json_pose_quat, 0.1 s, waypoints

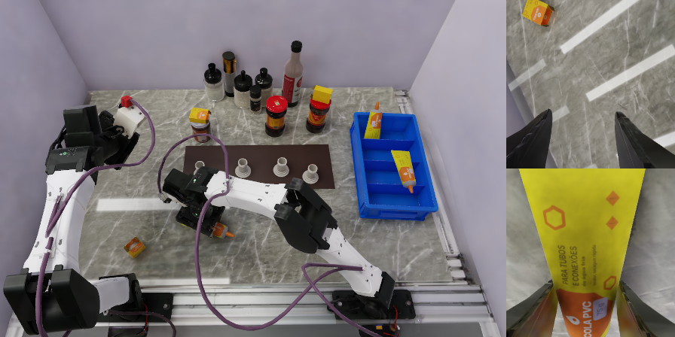R 212 116 20, 7 16 -99, 91 -42 0, 41. L 342 332 234, 76 -10 -65, -45 -79 -41, 49. Camera -181 1 957, 53 -1 -85, -1 -100 0
{"right": {"position": [0.212, 0.116, 0.020], "rotation": [0.047, -0.840, -0.536, -0.072], "gripper": 0.041}, "left": {"position": [0.342, 0.332, 0.234], "rotation": [0.089, -0.853, 0.309, -0.412], "gripper": 0.049}}

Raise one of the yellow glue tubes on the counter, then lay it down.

{"right": {"position": [0.211, 0.113, 0.027], "rotation": [0.047, -0.840, -0.535, -0.076], "gripper": 0.000}, "left": {"rotation": [0.096, -0.853, 0.308, -0.412], "gripper": 0.048}}
